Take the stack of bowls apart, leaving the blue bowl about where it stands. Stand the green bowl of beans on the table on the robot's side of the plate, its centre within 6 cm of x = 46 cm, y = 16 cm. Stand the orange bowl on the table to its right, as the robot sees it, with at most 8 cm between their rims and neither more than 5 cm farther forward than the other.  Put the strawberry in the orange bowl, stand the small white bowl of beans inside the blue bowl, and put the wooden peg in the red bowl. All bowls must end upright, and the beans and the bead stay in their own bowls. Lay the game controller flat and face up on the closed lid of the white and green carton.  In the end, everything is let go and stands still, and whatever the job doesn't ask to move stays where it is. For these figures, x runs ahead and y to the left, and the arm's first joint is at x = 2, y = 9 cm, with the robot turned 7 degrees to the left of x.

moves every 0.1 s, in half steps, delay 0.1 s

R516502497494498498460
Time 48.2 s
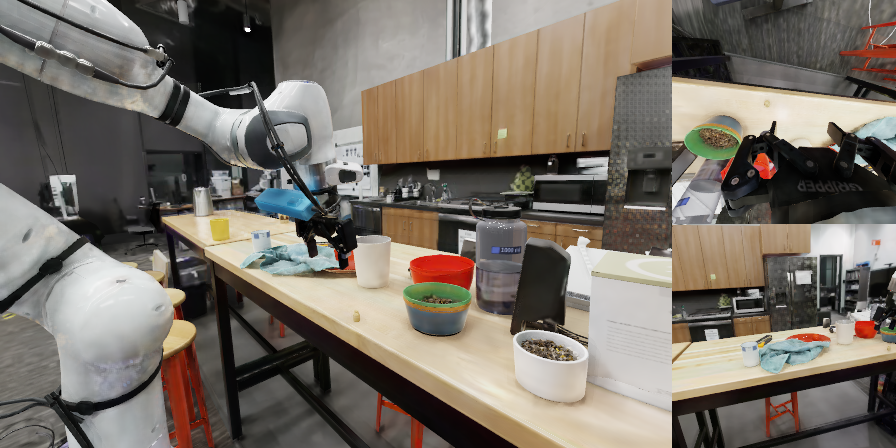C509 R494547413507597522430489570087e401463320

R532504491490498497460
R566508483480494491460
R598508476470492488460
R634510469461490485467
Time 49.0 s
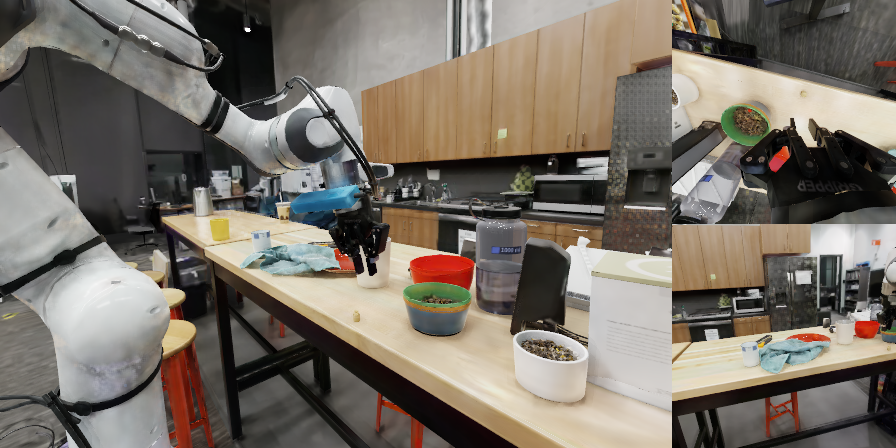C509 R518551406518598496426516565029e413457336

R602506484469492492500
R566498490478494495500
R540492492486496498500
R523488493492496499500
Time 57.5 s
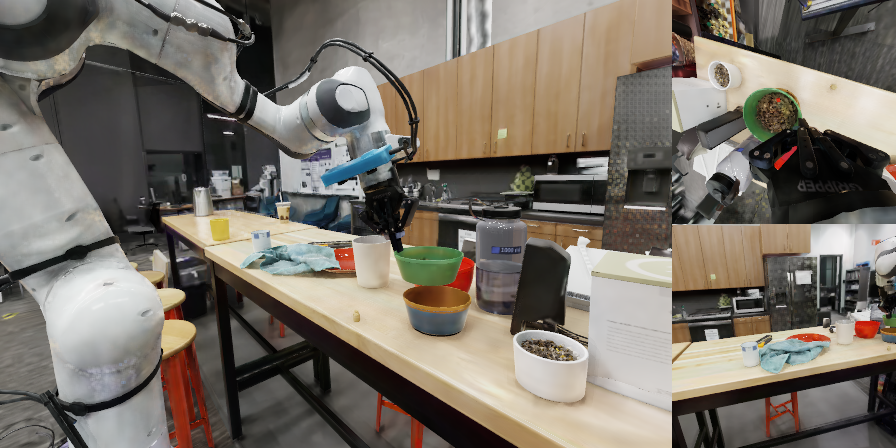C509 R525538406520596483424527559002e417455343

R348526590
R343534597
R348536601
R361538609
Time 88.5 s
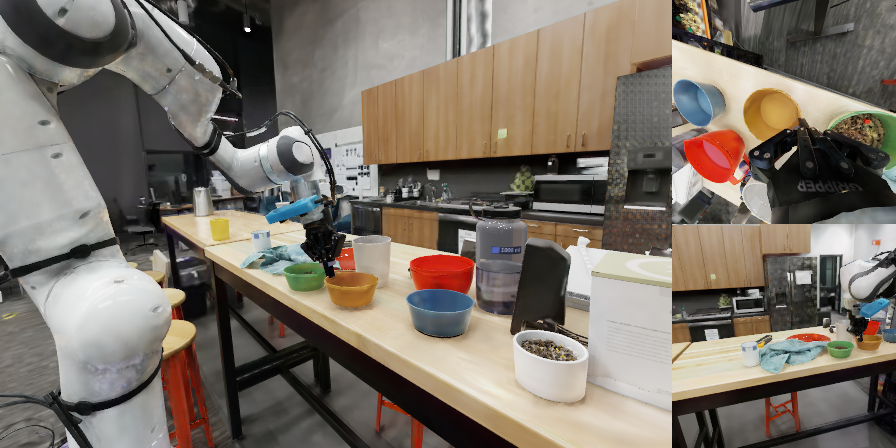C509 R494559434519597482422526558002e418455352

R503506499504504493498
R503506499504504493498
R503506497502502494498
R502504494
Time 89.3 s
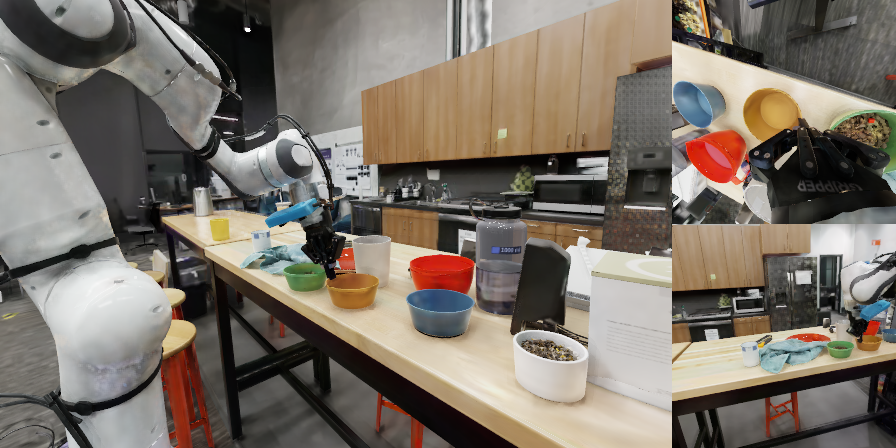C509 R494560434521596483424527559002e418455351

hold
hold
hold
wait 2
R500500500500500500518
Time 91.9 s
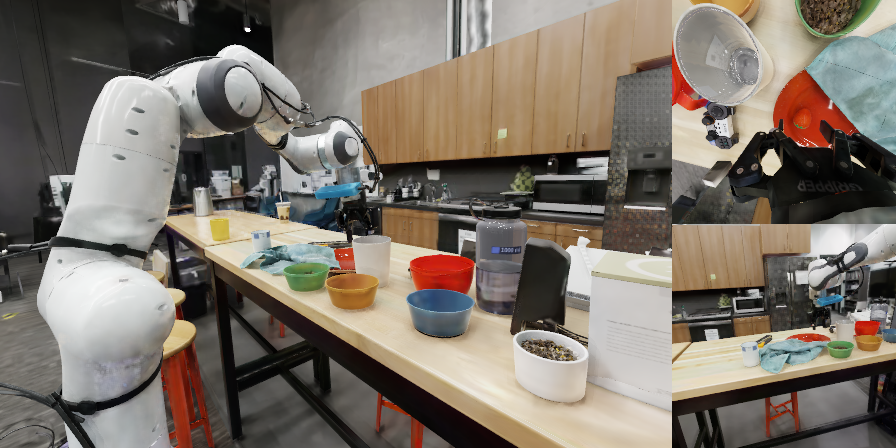C509 R516554488508600498422507563066e448468387

R519518533503496516500
R503504522502496513500
R495498515501496511500
R493500510501496511500
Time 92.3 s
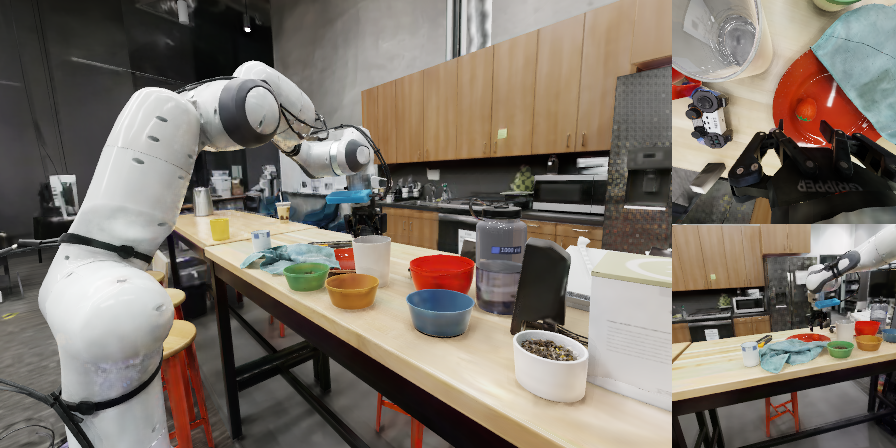C509 R520557492505600500422504563066e453473392

R493502508501496511500
R495506509501498509500
R498506506500498506500
R501506504
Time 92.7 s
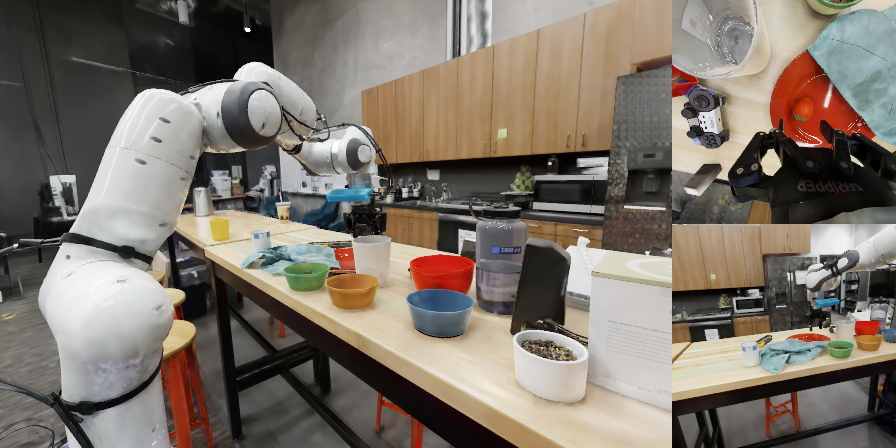C509 R519557493501600500421501562066e454474393

hold
hold
hold
R499496497
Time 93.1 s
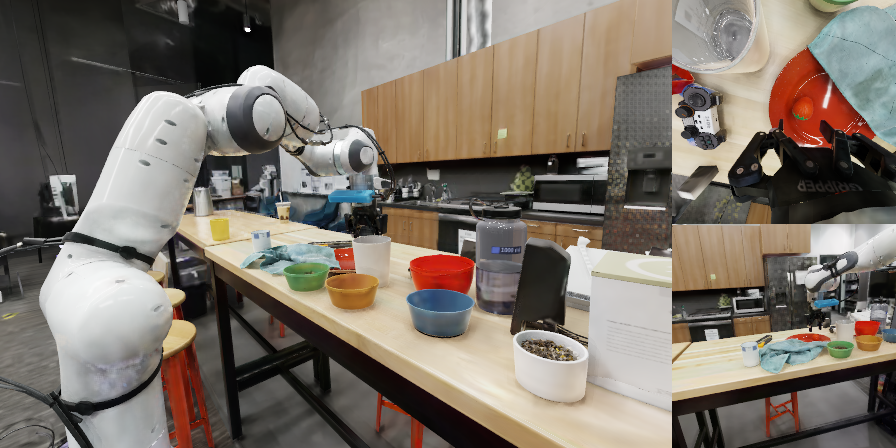C509 R520558494500600500421500561066e455475393

R499498497
R499498497
R499498496
R499498496
R499498496
R499498496
R499498496
R499498496
R499498497
R497498497
R497498497
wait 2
R499502497
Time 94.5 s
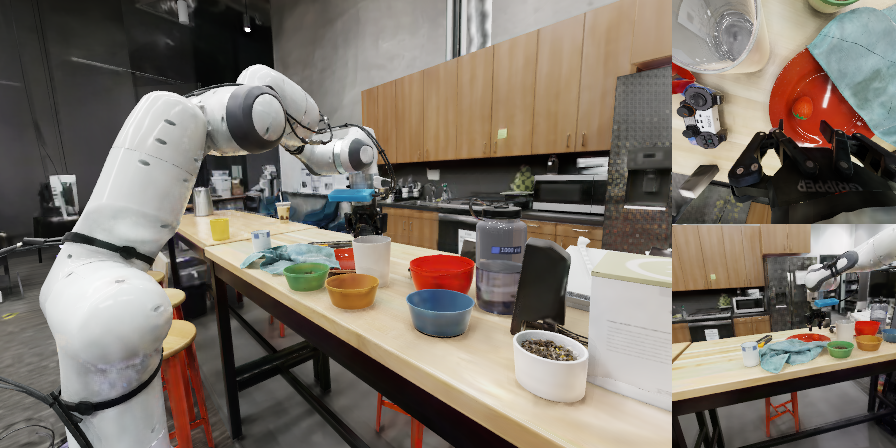C509 R520557494500600500421500561066e455475393

R499504497
R499504497
hold
hold
hold
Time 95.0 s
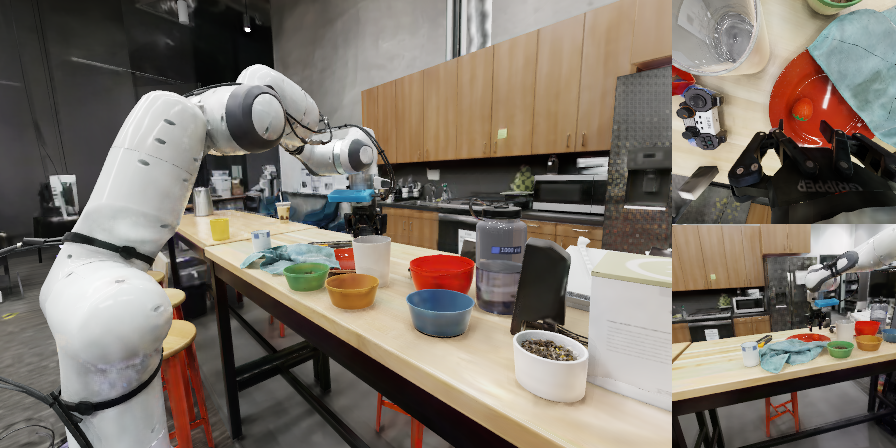C509 R519558493499600499421500561066e455475393

R492498498501520498500
R485500495501540498500
R477500493503558499500
R470500495503564499500
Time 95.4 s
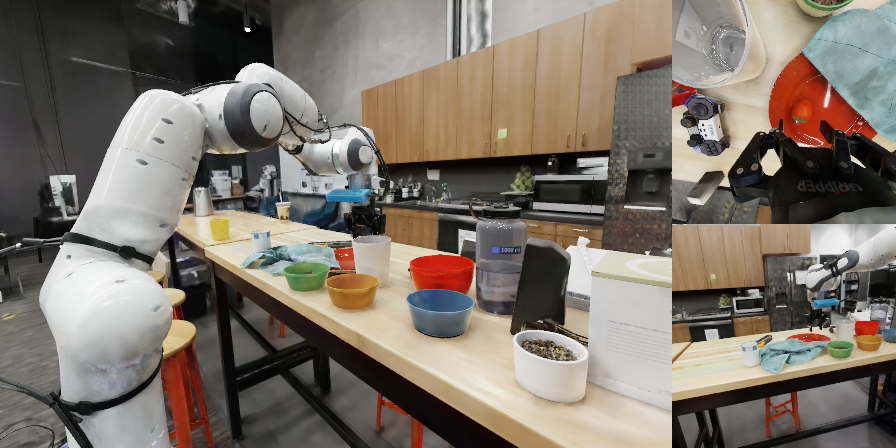C509 R518558492499600499428500569066e454474392

R478500497503548499500
R487500500503530499500
R495500503503516499500
R501502504503510499500
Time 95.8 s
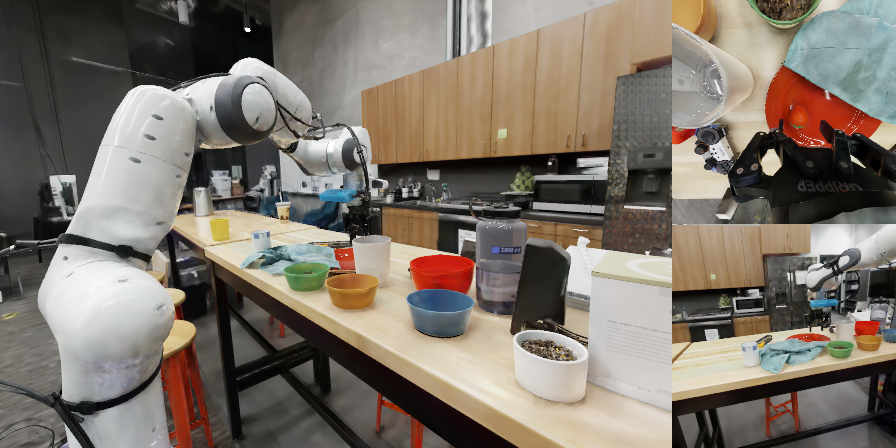C509 R515557491499600499444501583066e452472391

R502504507503506499500
R501504509
R501502509
R500502506
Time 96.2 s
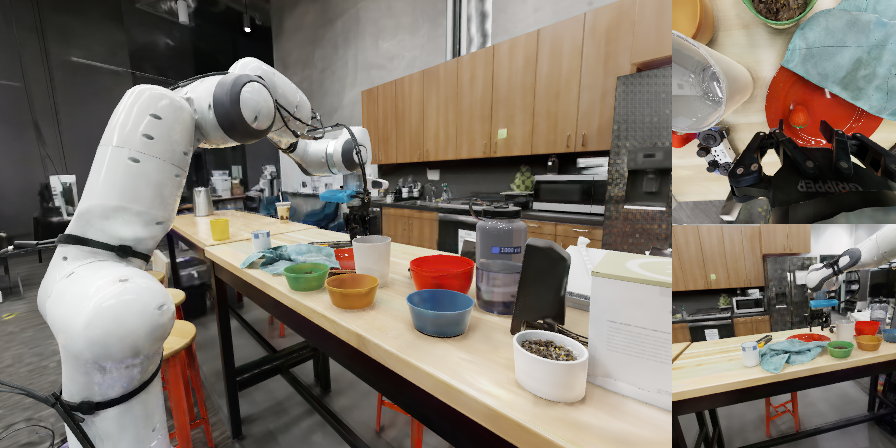C509 R515558491499600500447500585066e451472391

R501500504
hold
hold
hold
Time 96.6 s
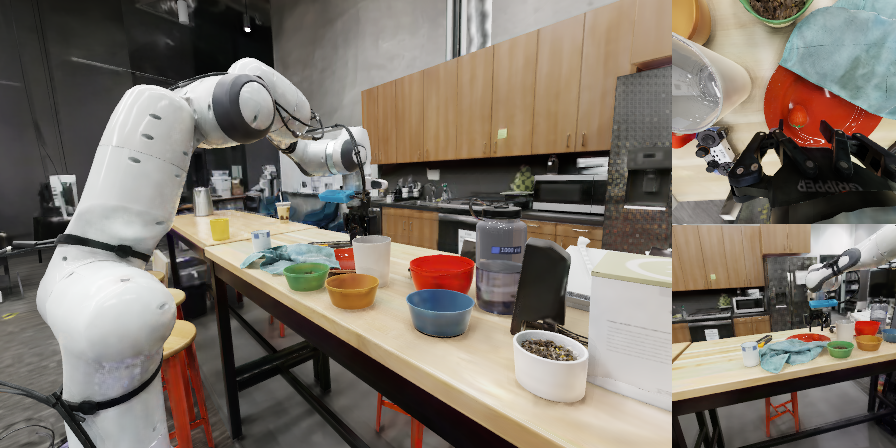C509 R515558492500600500447500585066e451472391

R503516499
R503530497
R503550497
R503562497
R503564499
R502562501
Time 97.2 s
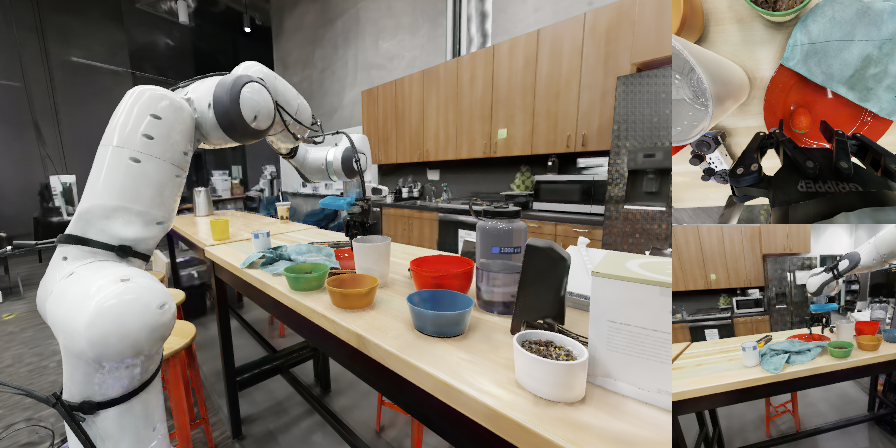C509 R515563491500600500447500585066e452472391

R503544503
R503526503
R503510505
R503504505
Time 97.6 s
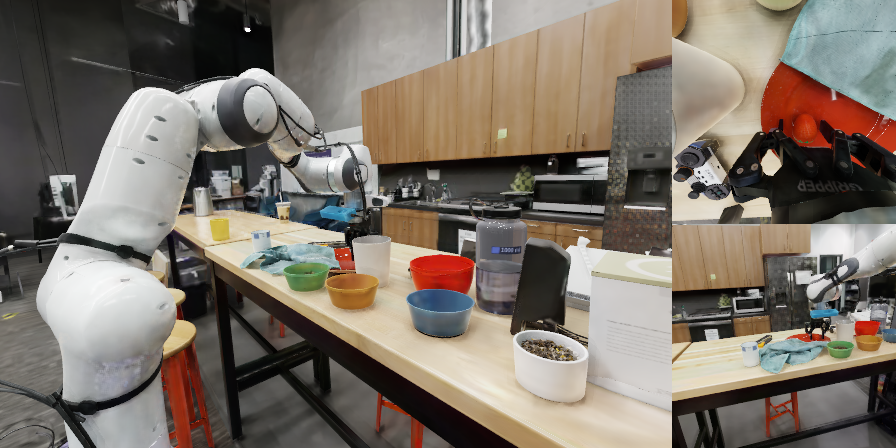C509 R515570490500600500447500585066e452473392

R503504503500498500460
R503504503500498500460
R503504503500498500460
R501504503500498500460
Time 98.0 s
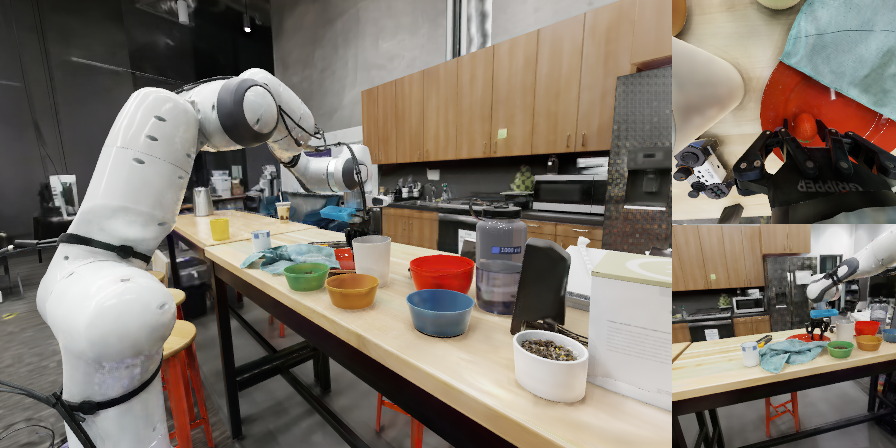C509 R515569491500600500447500585047e452473392

R501504503500498500460
R501502503500498500460
R501488503500498500460
R501472503500498500460
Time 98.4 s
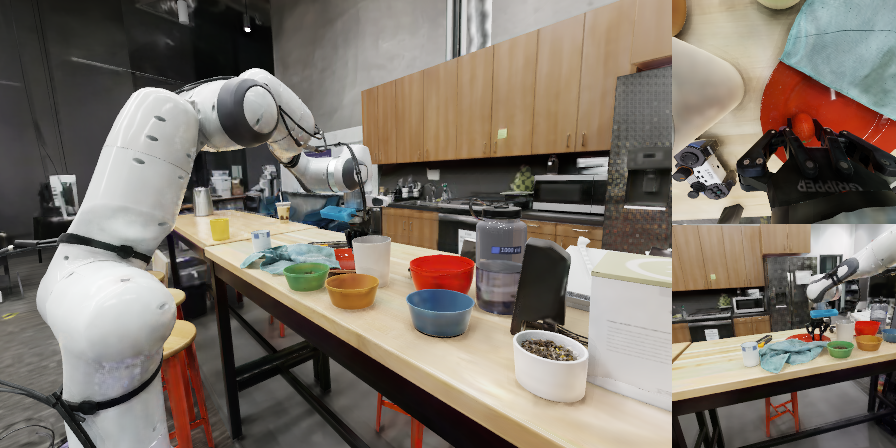C509 R515570491500600500447500585040e452473392

R501442503
R502414501
R497406497
R494408494
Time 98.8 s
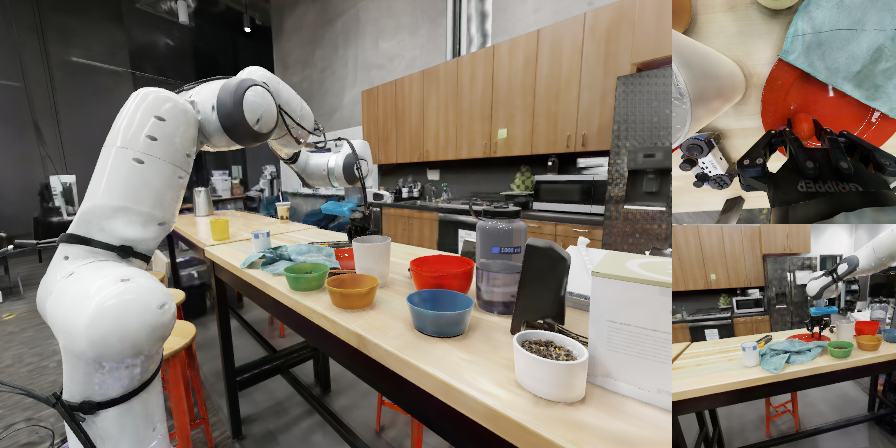C509 R516564492501600501447499585040e452473392

R492434491
R490460491
R490478491
R490486491
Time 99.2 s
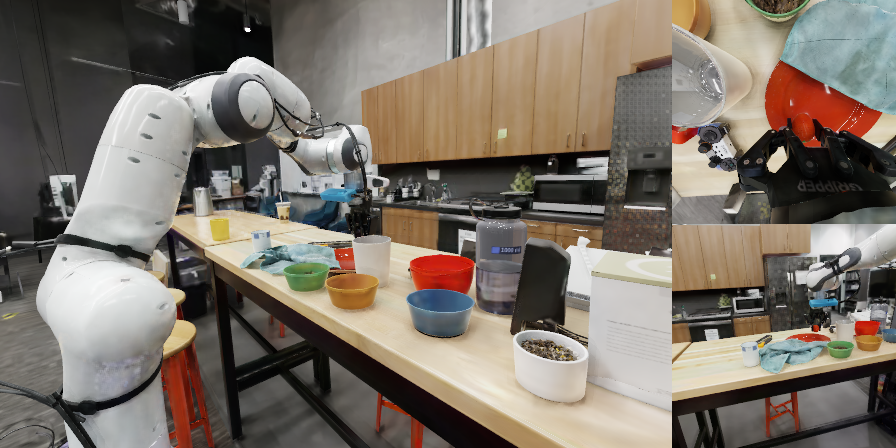C509 R517556492501600501447499585040e451471391

R490488491
R490488491
R492486493
R495488496
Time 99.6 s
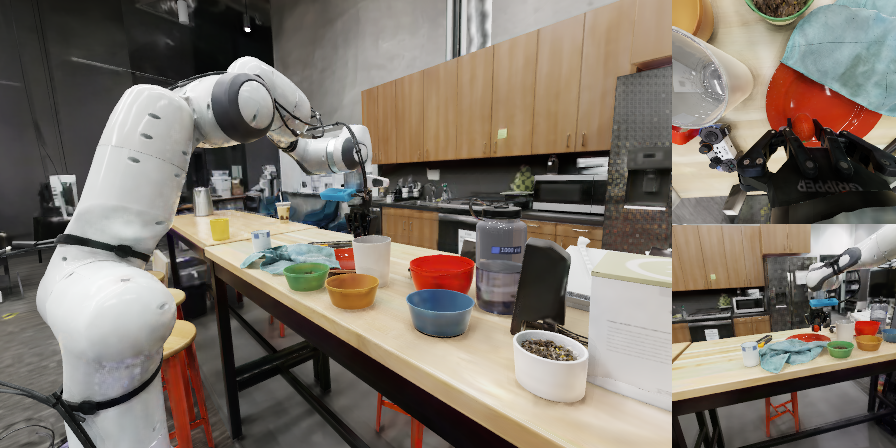C509 R516556491500600500447500585040e451471391

R496490499
R498496499
hold
hold
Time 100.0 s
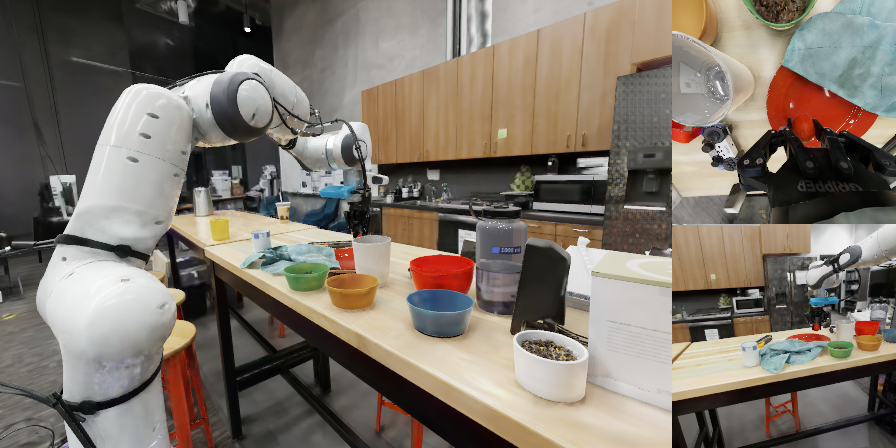C509 R516554491500600500447500585040e451471390

hold
R501484498
R499464497
R498426480
R494394465
R489388423
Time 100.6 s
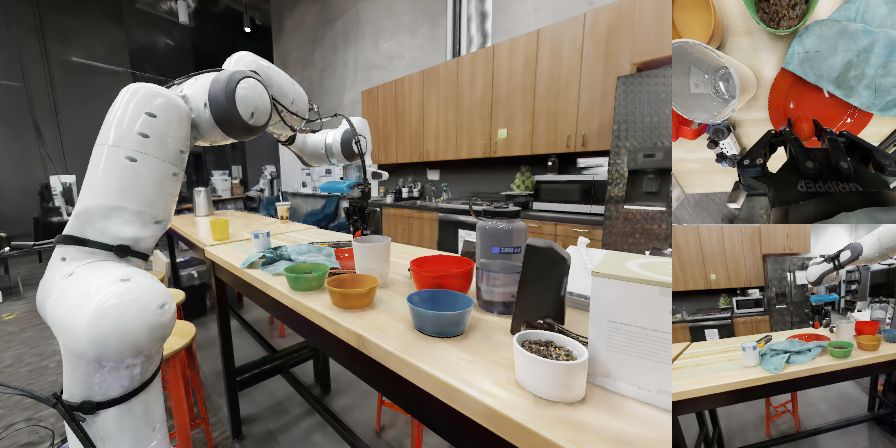C509 R515547490499600500446500584040e449469388

R486394384
R483428348
R477462323
R470488310
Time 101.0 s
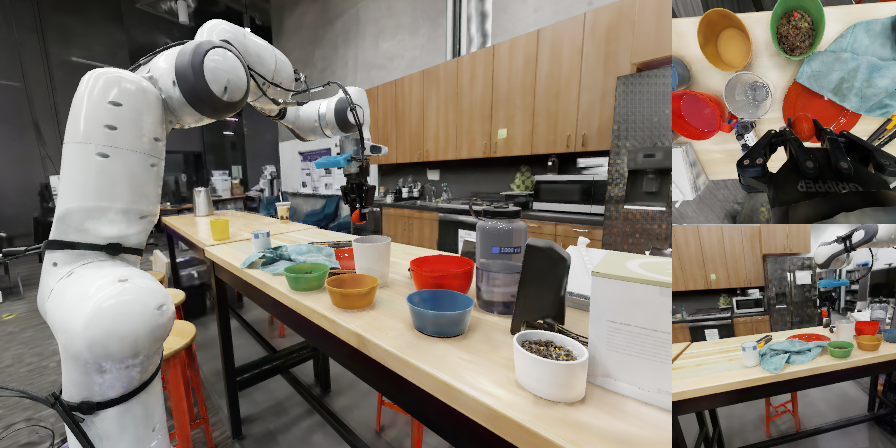C509 R514532474499600500446500584040e442462377

R464500308
R462510310
R462516314
R467544334506502495490
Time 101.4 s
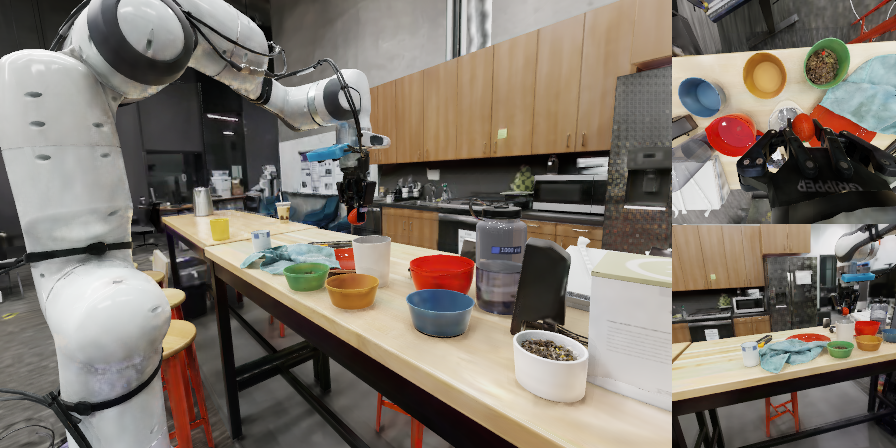C509 R510530450498600498446501584040e432456362

R471566354506502494490
R478596392506502494490
R485614422504500493490
R494628452502500492490
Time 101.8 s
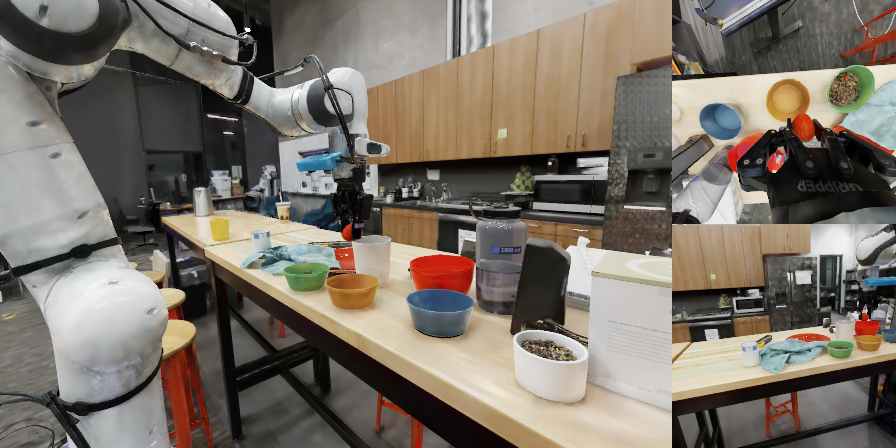C509 R505540429497600499447499585040e421455349

R501632471502500494490
R506624481502500494490
R511616487502500494490
R515596492502500494490
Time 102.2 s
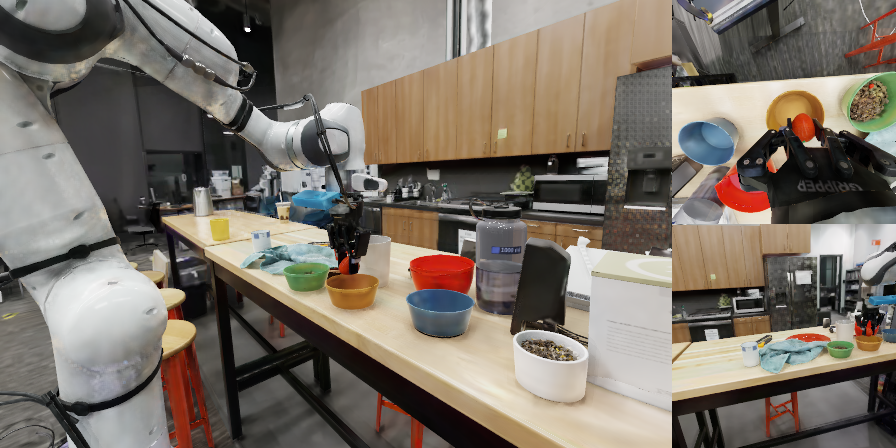C509 R503556426497600499447499585040e420455348

R516578495
R518550497
R518528497
R518512497
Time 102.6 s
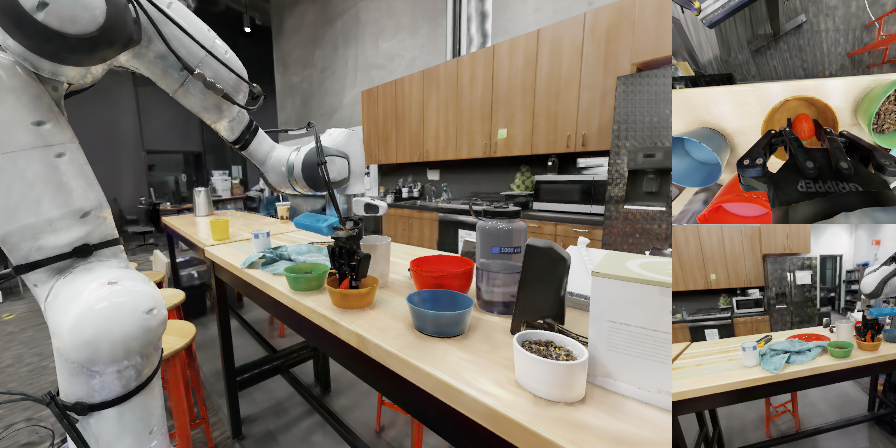C509 R503567426498600499447499585040e423455351

R518506497
R516506497
R514508494
R510508495
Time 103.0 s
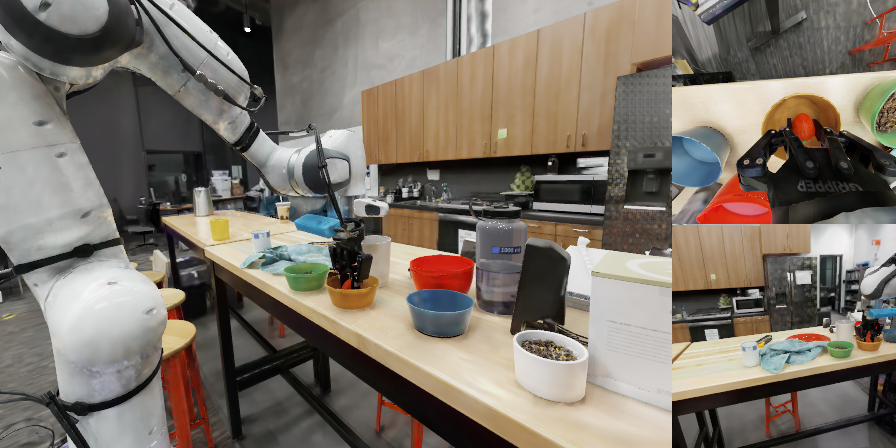C509 R505567426499600500447499585040e423455351

R506506495
R503502499
hold
hold
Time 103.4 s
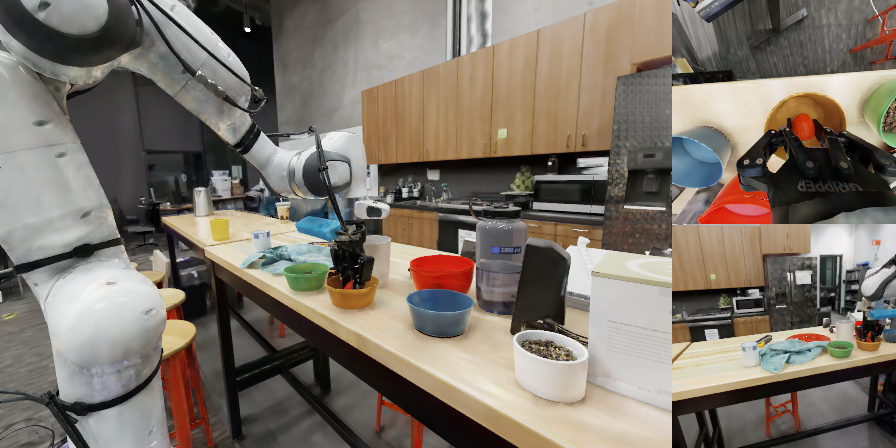C509 R505568425500600501447499585040e423455351

hold
hold
R499498502500500500514
R499498502500500500514
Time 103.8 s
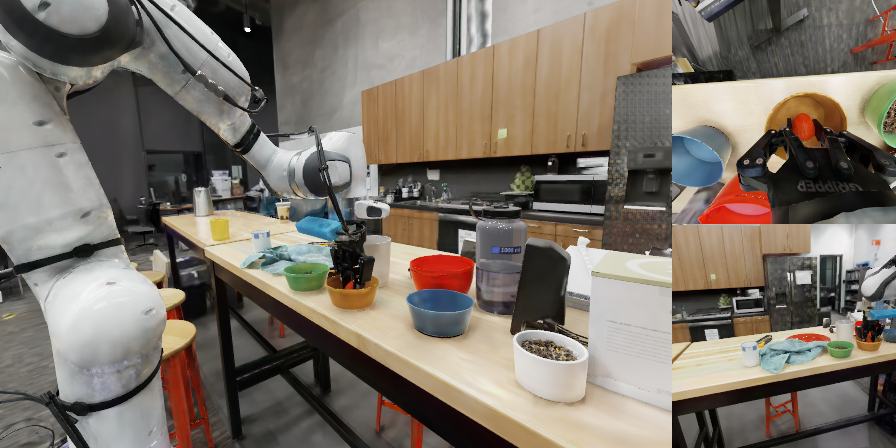C509 R506568425500600500447500585040e423455351

R499498502500500500514
R499500502500500500507
R499480502
R499458502
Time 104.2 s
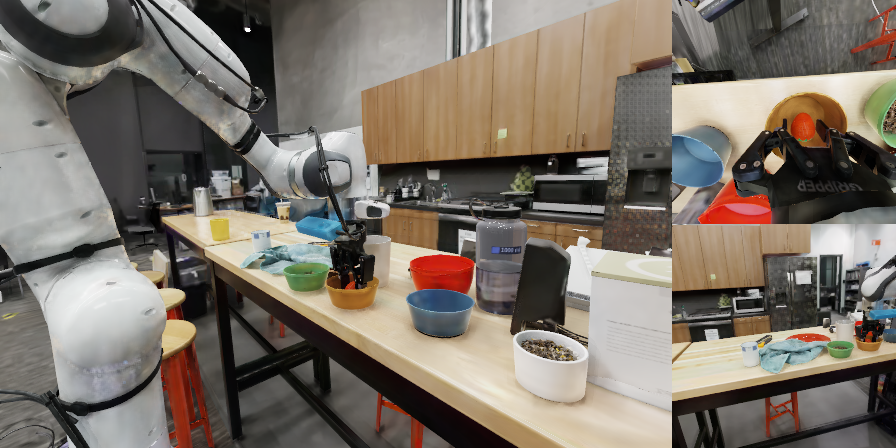C509 R506568425500600500447500585054e423455351

R501414503
R498374499
R512342508
R526326519
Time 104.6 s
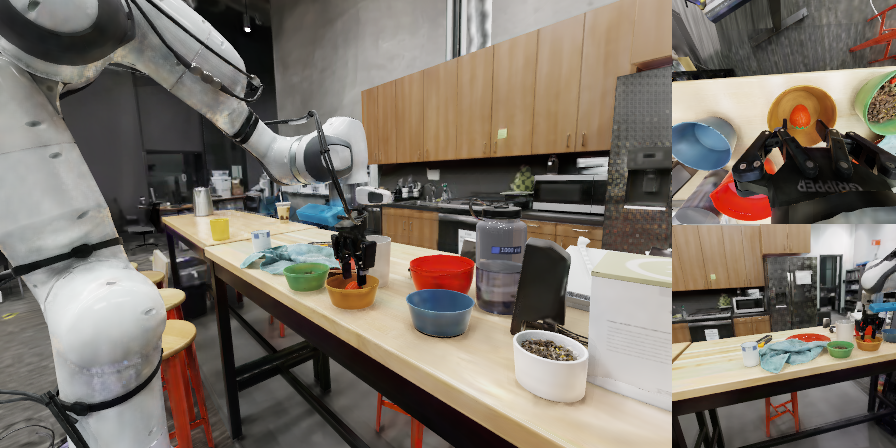C509 R507558426501600501447500585054e422455350

R562356543501494498526
R595394566501488496526
R625450584501484496522
R644492596500482500512
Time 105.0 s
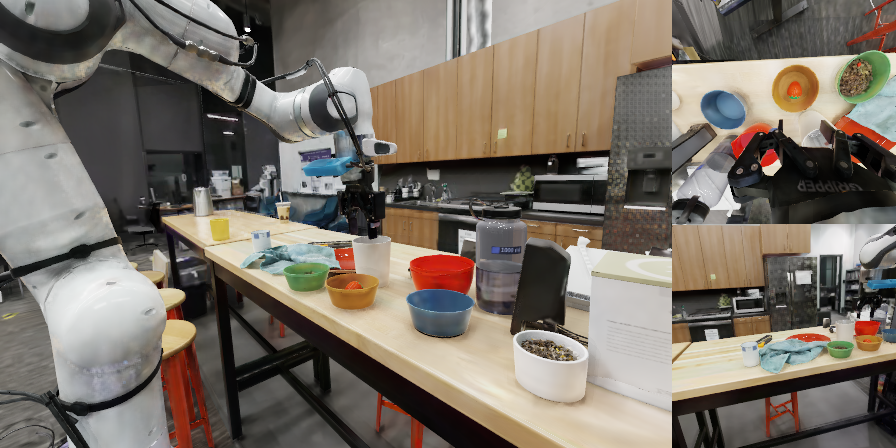C509 R517534434506600505444499583077e425455352

R656524604500482500500
R662536610501482498500
R660548616503482497500
R656554617505482497500
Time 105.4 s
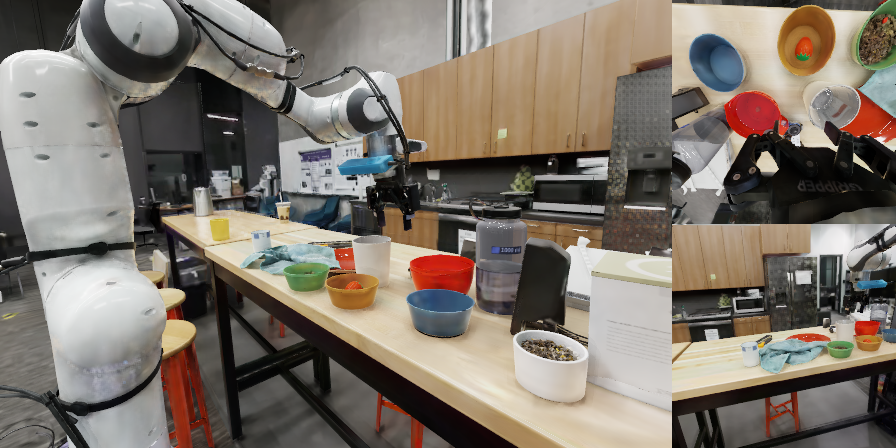C509 R539538446509599505437502577080e440459366

R636572606507482498500
R621588595509482499500
R586586571509484499500
R557578552509488499500
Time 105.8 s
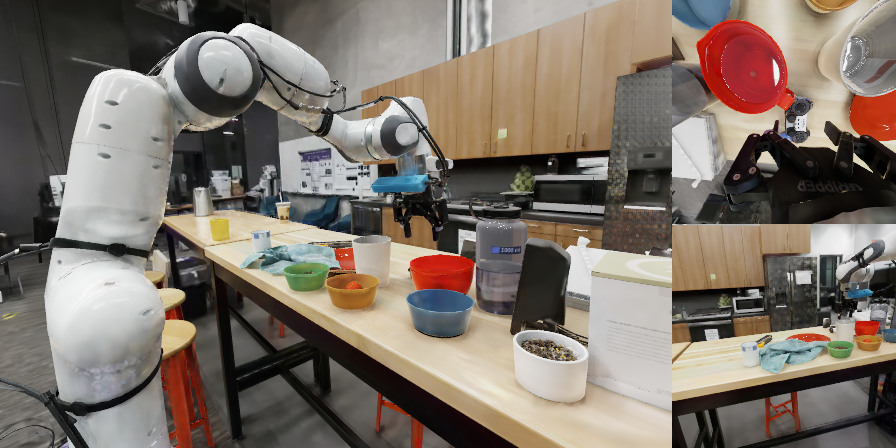C509 R555549458511599507431502573080e453466378

R531544533506492500500
R512514523506494502500
R503492518506496502500
R501486515506498502500
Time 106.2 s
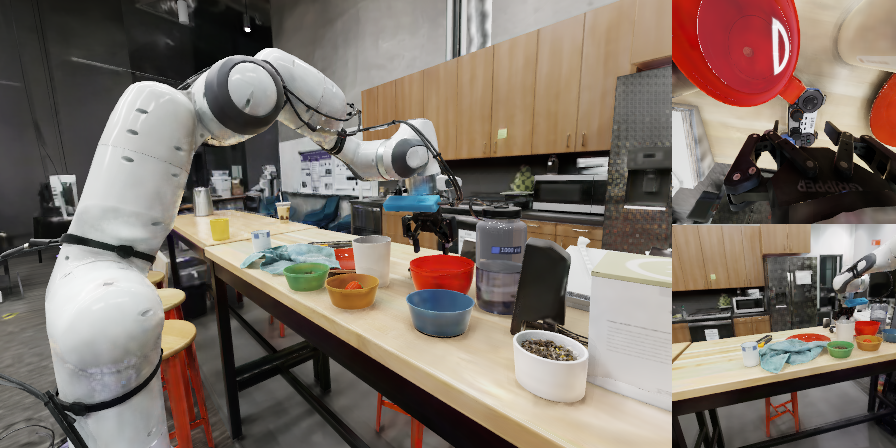C509 R560558461512599508429503570080e459471383

R498488512506498502500
R496492511505498504500
R497494510
R498496506
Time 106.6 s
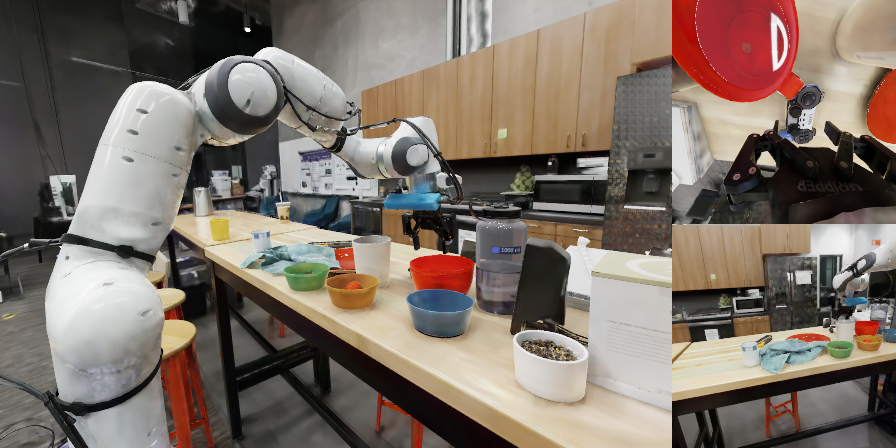C509 R560557463512599510428501570080e459471383

hold
hold
R498504499
R498504499
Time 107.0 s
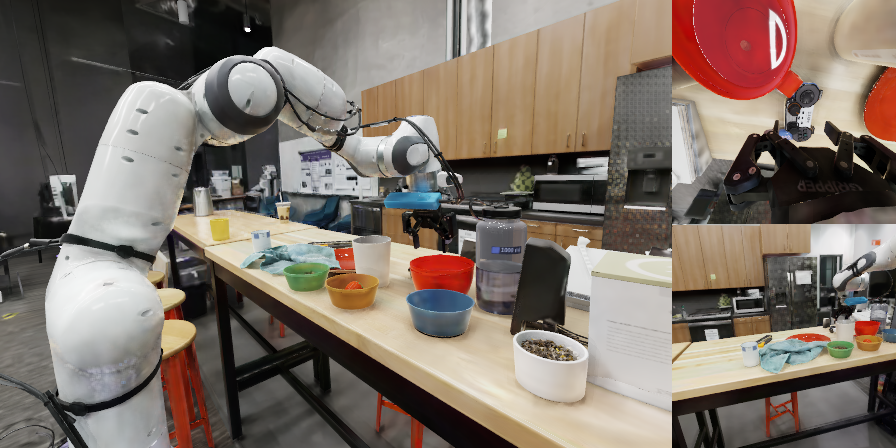C509 R560556463511599511428500569080e459471383

hold
hold
hold
hold
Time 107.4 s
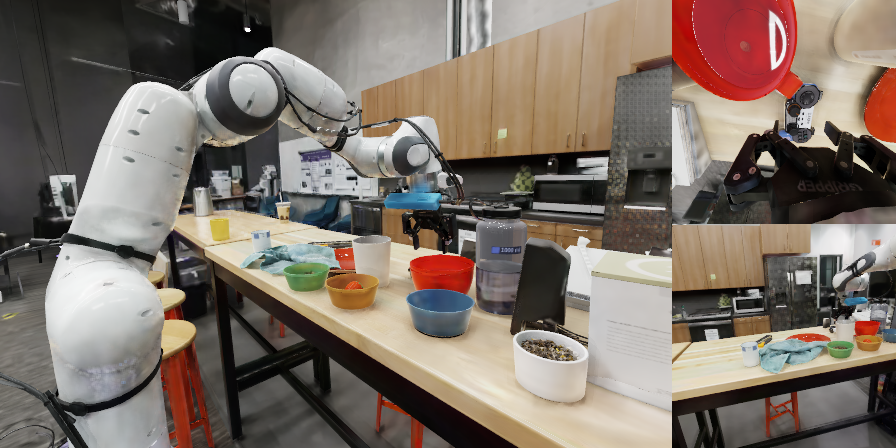C509 R560557463510599511428500569080e460472383

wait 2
R501514503
R503530503
R505550506500498500500
R508562509
R511564512
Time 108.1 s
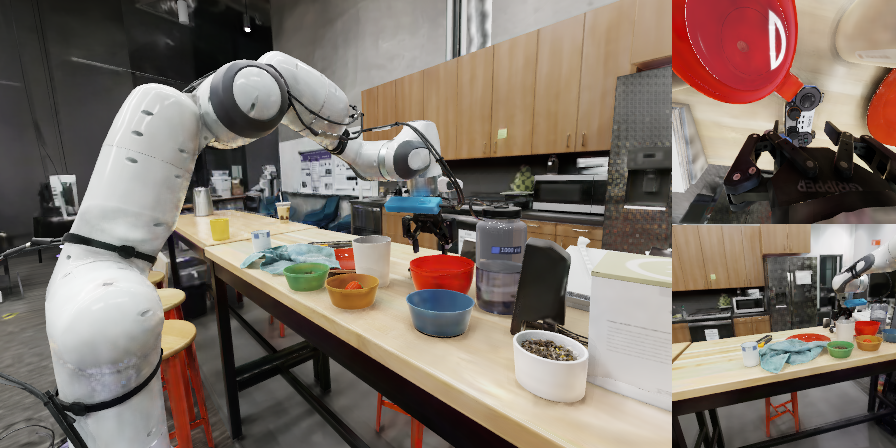C509 R560562463509599510428500569080e461473384

R511562512
R510542509
R506522506504500495500
R503506503504500495500
